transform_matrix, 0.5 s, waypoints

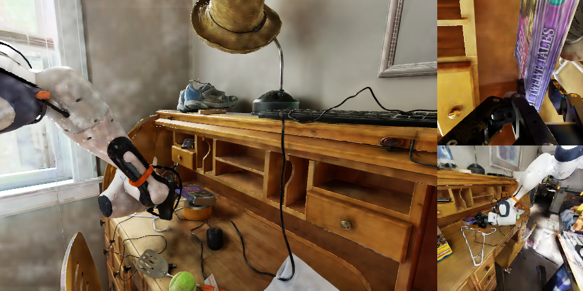R 799 -3 88, 96 17 -21, -21 -4 -98, 28. Camera 222 -675 459, 77 61 -19, 62 -78 2
matrix: 0.169 -0.208 0.963 0.799 -0.986 -0.037 0.165 -0.003 0.001 -0.977 -0.212 0.088; gripper: 0.028

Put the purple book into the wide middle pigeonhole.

matrix: 0.169 -0.212 0.963 0.802 -0.986 -0.036 0.165 -0.002 -0.001 -0.977 -0.215 0.087; gripper: 0.000
